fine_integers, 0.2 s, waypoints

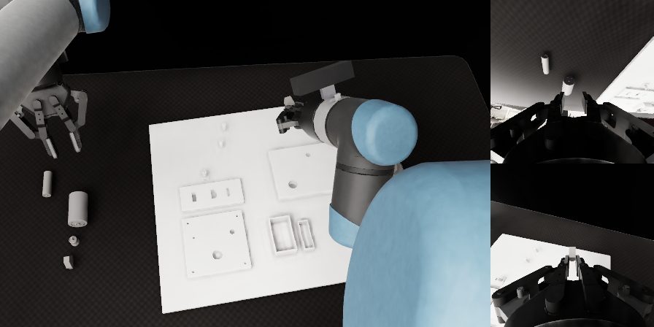R 639 -105 113, 65 27 -70, 39 -92 0, 11. L 577 308 104, -60 -19 -78, 32 -95 -1, 31. Camera 153 -8 760, 50 0 -87, -1 -100 0
63860,-10467,11262,-27140,-5433,-11299,1136,57710,30850,10387,28334,4624,-10073,3055

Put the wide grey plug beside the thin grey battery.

63935,-9348,11456,-27137,-5482,-11288,45,57706,30862,10378,28330,4630,-10082,3048
